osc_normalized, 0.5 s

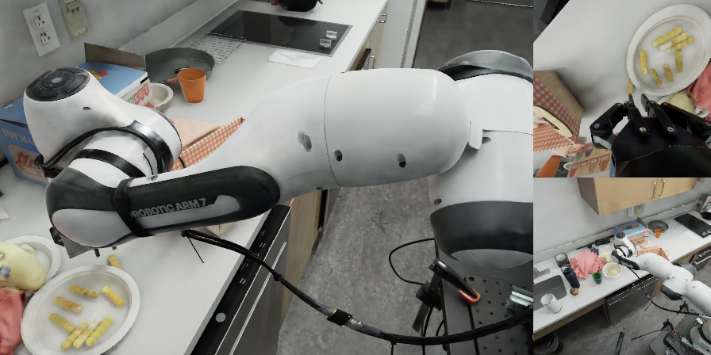R 821 43 261, 17 -12 -98, 67 74 3, 24. Camera 446 450 819, 16 -75 -65, -98 -21 0

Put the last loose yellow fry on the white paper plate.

[-0.005, -0.062, -0.011, 0.001, 0.020, -0.061, 0.43]
